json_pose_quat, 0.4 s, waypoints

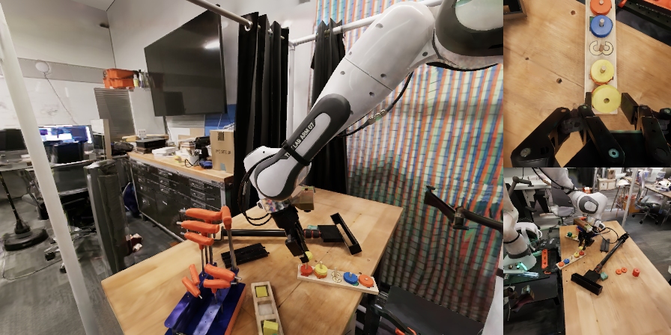R 403 -26 72, -42 -22 -88, -47 88 0, 36. Camera 140 457 474, 68 -69 -24, -71 -70 -2
{"arm": {"position": [0.403, -0.026, 0.072], "rotation": [0.236, 0.237, -0.941, 0.059], "gripper": 0.036}}

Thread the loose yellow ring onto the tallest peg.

{"arm": {"position": [0.401, -0.025, 0.072], "rotation": [0.139, 0.244, -0.959, 0.035], "gripper": 0.000}}
